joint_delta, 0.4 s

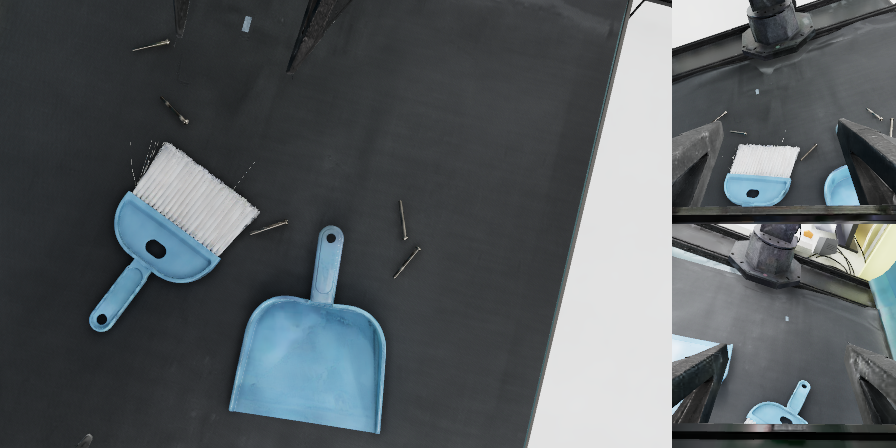R joints 0 -44 58 -11 -1 -8, 1 -143 296, 1 98 -21, 94 6 34, 68. L joints -3 -42 58 5 -2 10, -19 134 288, -5 -97 -24, -96 11 -26, 68. Camera -109 8 693, 5 -13 -99, -96 -27 -1

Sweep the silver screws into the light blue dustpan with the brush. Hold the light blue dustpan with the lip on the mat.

R488611377544609297495 L470604376429613735495
